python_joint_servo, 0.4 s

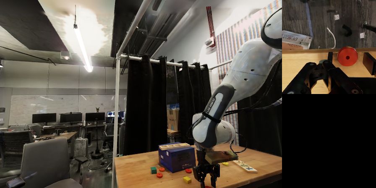R joints -2 -13 0 -162 -1 150 7, 369 -16 20, 0 -1 -100, 17 99 0, 52. Camera -63 498 392, 91 -40 14, -39 -92 -4
arm.servo_j([-0.043, -0.220, -0.002, -2.826, -0.016, 2.626, 0.126])
arm.gripper.move(0.052)

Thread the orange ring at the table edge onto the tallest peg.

arm.servo_j([-0.044, -0.176, -0.003, -2.816, -0.017, 2.652, 0.127])
